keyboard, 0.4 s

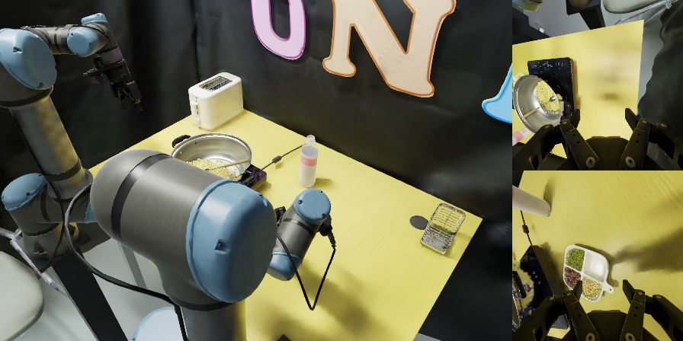R 56 833 667, -15 90 41, 30 43 -85, 79. L -452 687 1150, 20 96 -17, -72 26 64, 87. Camera 912, -1 65 76, 100 2 0

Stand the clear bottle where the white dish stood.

R> d16 r5 w26 i1 q3 l6 z8 L> x1
